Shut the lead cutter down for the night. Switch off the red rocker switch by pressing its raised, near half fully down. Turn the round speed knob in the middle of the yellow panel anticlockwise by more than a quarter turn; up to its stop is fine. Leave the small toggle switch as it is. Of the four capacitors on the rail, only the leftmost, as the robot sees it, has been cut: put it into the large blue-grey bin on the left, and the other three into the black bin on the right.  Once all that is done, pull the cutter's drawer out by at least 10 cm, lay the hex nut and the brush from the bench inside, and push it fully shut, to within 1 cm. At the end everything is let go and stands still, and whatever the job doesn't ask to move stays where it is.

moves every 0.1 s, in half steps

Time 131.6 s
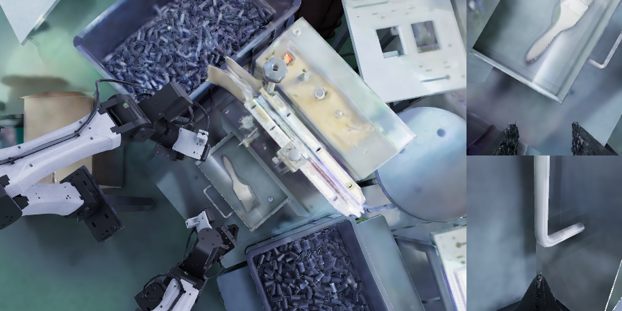C581 R505734233551574544558432545000 L473701285539591487469500405039

R525498529504496496500
R525496532506494494500
R533498540506492492500
R544498549507492490500
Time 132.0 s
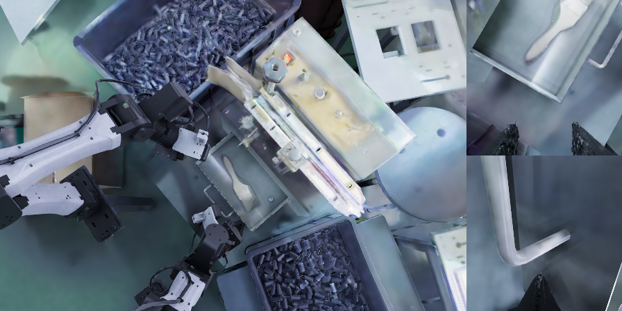C581 R509736235553573543558432545000 L473701285539591487469500405039

R559492565512492486500
R575476584520492481500
R584468594525492476500
R584466594525492476500
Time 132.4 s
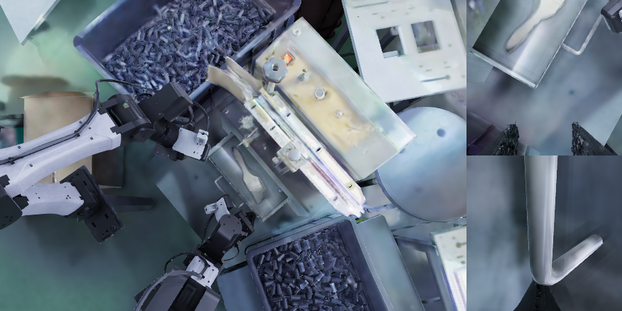C581 R517738241555571544556430544000 L473701285539591487469500405039

R580466592525490476500
R576466588523490478500
R562466576520490481500
R550466563516490485500
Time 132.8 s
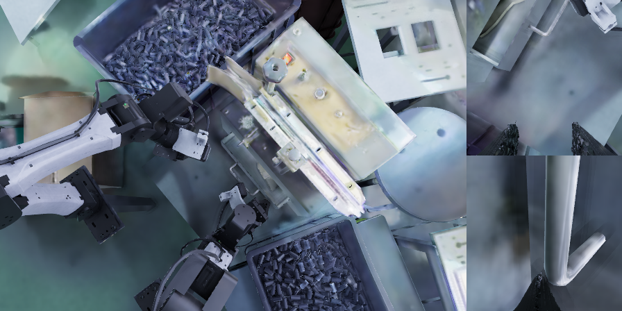C581 R528738251560564547551423539000 L473701285539591487469500405039

R538468555514490489500
R537468553513490490500
R537470553513492490500
R536472552511492492500
